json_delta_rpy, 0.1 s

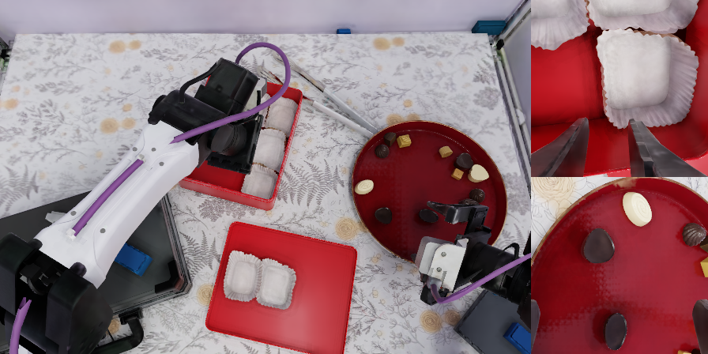R 270 -264 134, 54 62 -57, 82 -22 53, 88. L 417 29 88, 28 -26 -92, -33 -93 17, 21. Camera 146 -1 755, 34 -2 -94, -3 -100 1

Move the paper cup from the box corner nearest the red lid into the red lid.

{"left": {"position": {"x": 0.5, "y": -0.2, "z": -2.8}, "grip": 0.25}}
